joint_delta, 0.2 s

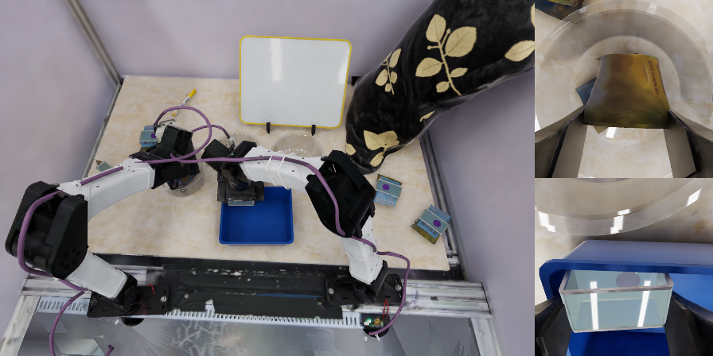R joints 52 116 87 -49 12 52, 260 13 52, 27 4 -96, -2 -100 -4, 74. L joints -26 92 54 -17 -26 -31, 359 196 75, 65 17 -74, 24 -97 -1, 67. Camera -123 -47 864, 49 -2 -87, -5 -100 0

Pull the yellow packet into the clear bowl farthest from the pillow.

R501523496488507505460 L499500500494503495498
